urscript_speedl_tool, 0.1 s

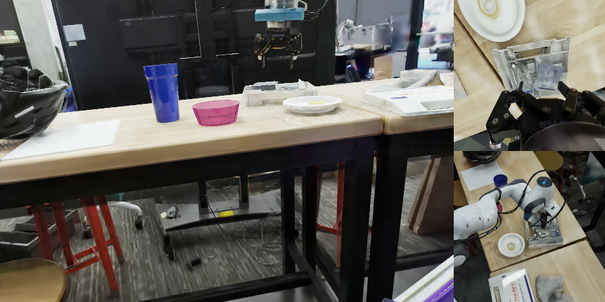R 157 70 1019, -6 100 6, -96 -8 25, 88. Camera 173, -3 32 95, 100 8 0

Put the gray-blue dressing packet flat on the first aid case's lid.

speedl(in_tool([-0.013, 0.031, 0.012, 0.00, 0.01, 0.08]), a=5)
rq_move(0)
